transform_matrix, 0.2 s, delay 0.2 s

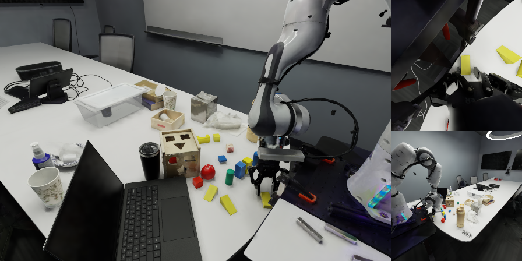R 260 34 20, -25 34 -91, 81 59 0, 48. Camera 120 598 609, 54 -65 -54, -76 -65 2
matrix: -0.538 0.805 -0.250 0.260 0.728 0.593 0.344 0.034 0.425 0.003 -0.905 0.020; gripper: 0.048

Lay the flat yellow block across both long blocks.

matrix: -0.535 0.806 -0.253 0.258 0.730 0.592 0.342 0.033 0.425 -0.001 -0.905 0.020
